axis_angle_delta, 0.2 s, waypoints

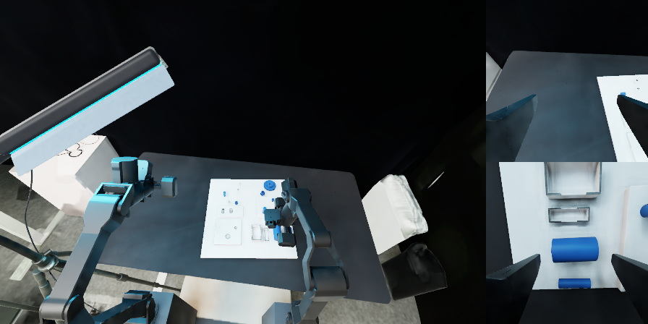R 311 -198 67, 0 14 -99, 100 5 0, 75. L 352 253 287, 78 1 -63, 2 -100 0, 86. Camera -44 -67 861, 66 4 -75, 7 -100 1

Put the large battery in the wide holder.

right position: -0.1 0.1 -0.3; rotation: -0.01 0.32 0.95 1.6; gripper: 7.6
left position: 0.0 0.0 0.1; rotation: 0.07 -0.92 0.38 0.1
